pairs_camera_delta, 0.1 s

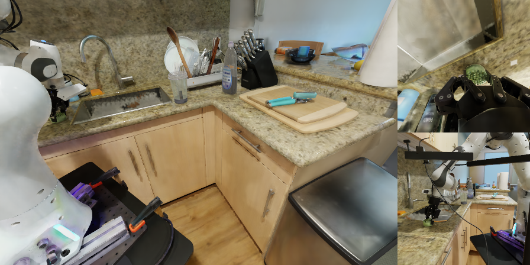R -697 -75 813, -29 80 53, -7 54 -84, 56. Camera 513, -6 -84 -55

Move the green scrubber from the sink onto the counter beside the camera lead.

position x=-7 y=-5 z=+9 rotation rx=+1.0 ry=+0.4 rz=+0.7 grip=-40
